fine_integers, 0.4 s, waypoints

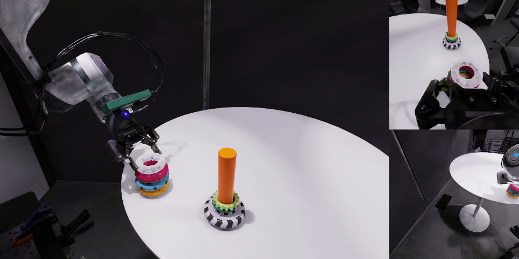R 457 -16 88, 8 -76 -64, -99 -11 1, 82. Camera 189 -489 481, 60 63 -48, 72 -70 -2
45659,-1586,8755,18055,-16137,8339,8245

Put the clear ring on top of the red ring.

45666,-1549,9083,18066,-16136,8371,4203
